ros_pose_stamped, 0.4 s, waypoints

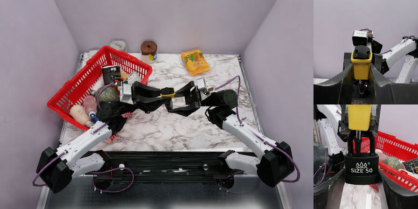R 186 -13 362, -12 97 22, 99 9 13, 57. L 172 14 442, 8 -84 53, -99 -12 -3, 25. Camera -151 56 973, 47 -2 -88, 0 -100 2
right_pose: {position: {x: 0.1858, y: -0.0130, z: 0.3620}, orientation: {x: -0.381, y: -0.495, z: -0.556, w: 0.548}}
right_gripper: {position: 0.0571}
left_pose: {position: {x: 0.1715, y: 0.0141, z: 0.4417}, orientation: {x: 0.352, y: -0.333, z: 0.659, w: 0.576}}
left_gripper: {position: 0.0245}

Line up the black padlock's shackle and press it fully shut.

right_pose: {position: {x: 0.1782, y: -0.0183, z: 0.3480}, orientation: {x: -0.372, y: -0.504, z: -0.547, w: 0.556}}
right_gripper: {position: 0.0166}
left_pose: {position: {x: 0.1666, y: 0.0148, z: 0.4454}, orientation: {x: 0.344, y: -0.335, z: 0.660, w: 0.578}}
left_gripper: {position: 0.0000}
